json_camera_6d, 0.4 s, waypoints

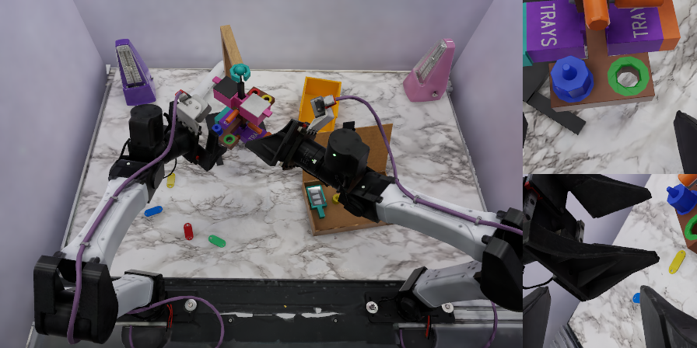R -5 -65 793, -78 -53 34, 43 -5 90, 50. L -120 -85 889, 64 -42 65, 73 59 -34, 83. Camera 936, 1 -50 -87
{"right": {"position": [-0.005, -0.065, 0.793], "rotation": [0.465, -0.844, -0.267, 0.427, -0.050, 0.903], "gripper": 0.050}, "left": {"position": [-0.120, -0.085, 0.889], "rotation": [0.241, -0.691, -0.681, 0.733, 0.589, -0.339], "gripper": 0.083}}

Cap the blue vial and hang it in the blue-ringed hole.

{"right": {"position": [-0.005, -0.065, 0.793], "rotation": [0.465, -0.844, -0.267, 0.427, -0.050, 0.903], "gripper": 0.050}, "left": {"position": [-0.114, -0.087, 0.888], "rotation": [0.208, -0.696, -0.687, 0.793, 0.531, -0.298], "gripper": 0.084}}
